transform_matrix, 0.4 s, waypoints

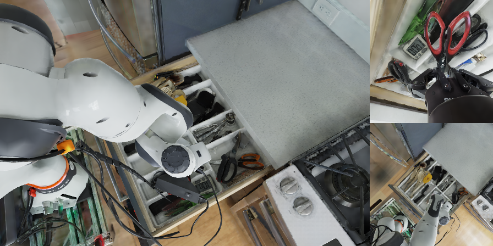R 415 -108 -97, 18 19 -96, -72 69 0, 24. Camera 299 -345 783, 18 41 -89, 92 -39 1
matrix: -0.665 -0.725 0.180 0.415 -0.699 0.689 0.194 -0.108 -0.265 0.003 -0.964 -0.097; gripper: 0.024

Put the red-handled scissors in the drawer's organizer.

matrix: -0.663 -0.726 0.180 0.415 -0.700 0.687 0.193 -0.106 -0.264 0.002 -0.965 -0.097; gripper: 0.036
